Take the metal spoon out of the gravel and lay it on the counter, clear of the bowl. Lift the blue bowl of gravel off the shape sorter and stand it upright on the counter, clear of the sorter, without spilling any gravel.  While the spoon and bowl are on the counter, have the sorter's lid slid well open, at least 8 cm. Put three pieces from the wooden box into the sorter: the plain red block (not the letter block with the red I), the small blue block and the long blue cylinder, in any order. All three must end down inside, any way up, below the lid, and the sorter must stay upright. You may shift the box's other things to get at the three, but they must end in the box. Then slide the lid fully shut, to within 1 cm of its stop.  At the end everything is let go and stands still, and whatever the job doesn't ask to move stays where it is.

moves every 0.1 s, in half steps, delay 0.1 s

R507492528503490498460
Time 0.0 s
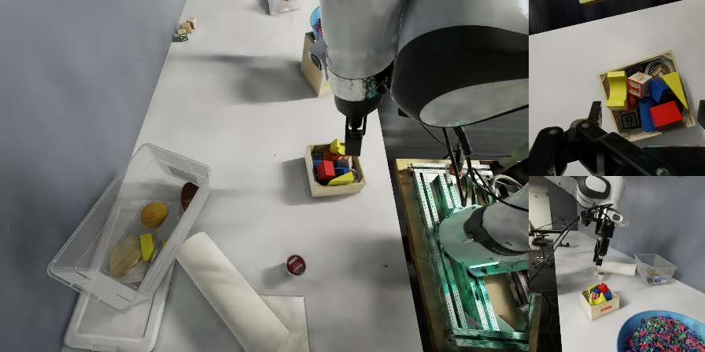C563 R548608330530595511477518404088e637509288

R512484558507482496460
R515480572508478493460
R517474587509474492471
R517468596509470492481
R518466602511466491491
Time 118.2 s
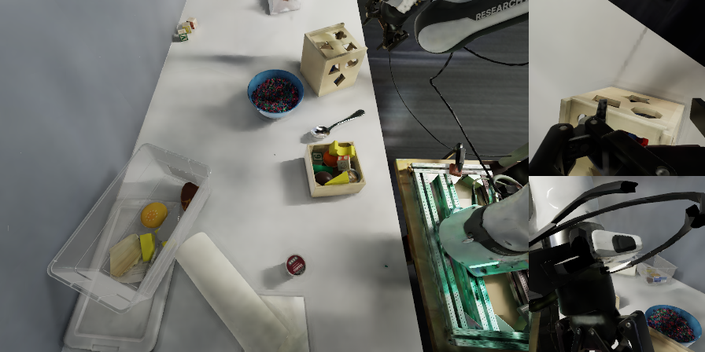C563 R579617425495588548548544424082e633511304

R530420407500504504500
R524438433502506503500
R521460460504506503500
R518480483504506500500
R515492498505508497500
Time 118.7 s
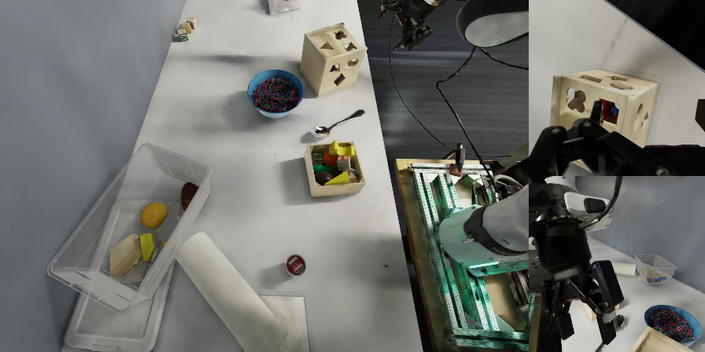C563 R582607412491588546548544424085e654511295

R514496504504508495500
R511496508504508495500
R509496508503508496500
R508498509503506498500
R505498509
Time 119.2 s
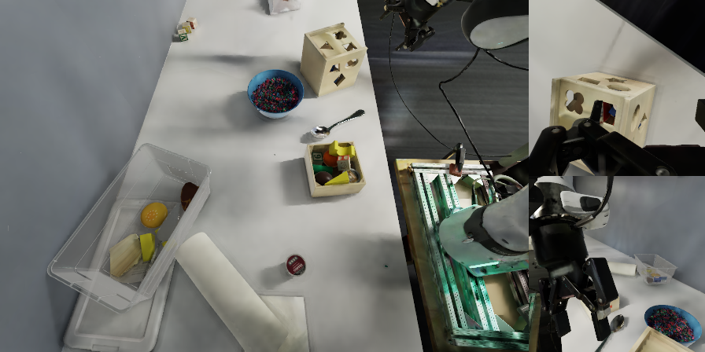C563 R583607411493588547546545424085e656512293

R502500508
R500502504
R497502504
R497500504
R497498504
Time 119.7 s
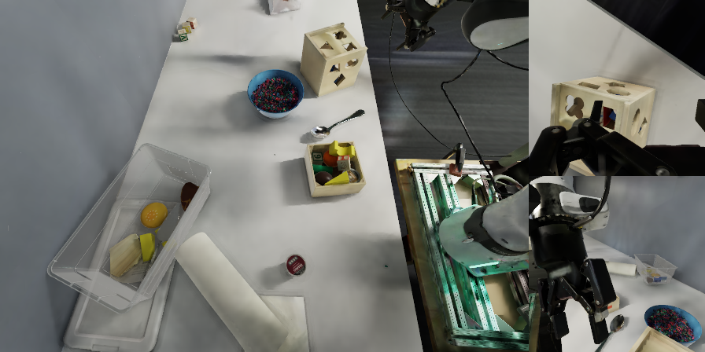C563 R584607411495588548545545423085e655512293

R497496504
R497496504
R497498504
hold
hold
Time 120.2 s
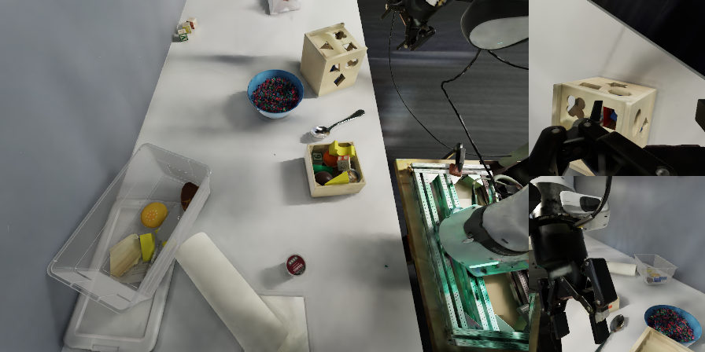C563 R584607412495587548545545423085e655512293

hold
hold
hold
hold
hold
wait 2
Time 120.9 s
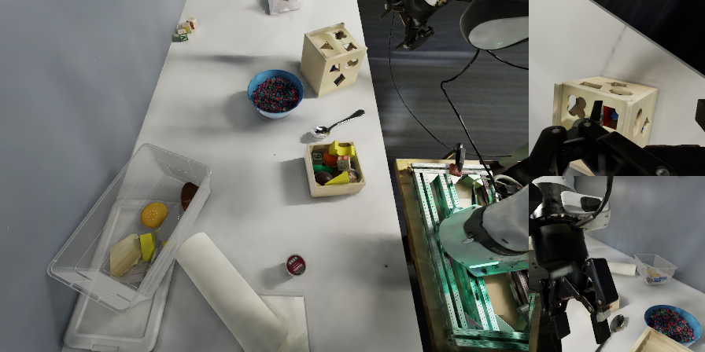C563 R584607412494587549545546423085e655511293

hold
hold
hold
hold
hold
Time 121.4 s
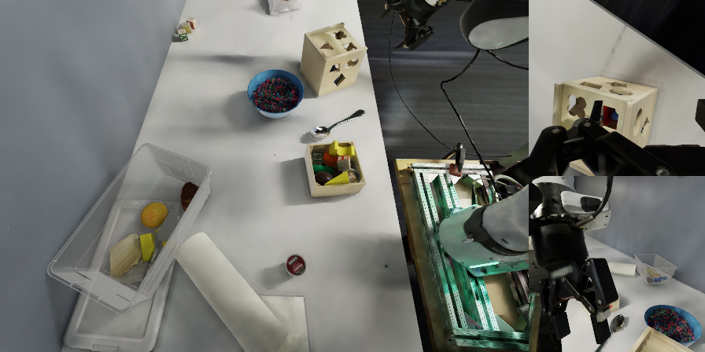C563 R583607412494587549545546423085e655511293

done
